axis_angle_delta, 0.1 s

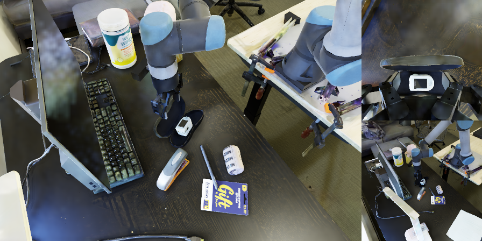R 516 -95 102, -4 6 -100, -88 -47 0, 70. Camera 737 329 718, -29 -48 -82, -84 54 -2

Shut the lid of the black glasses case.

position: 0.9 -1.8 -0.2; rotation: -0.89 -0.45 0.00 1.9; gripper: 7.0
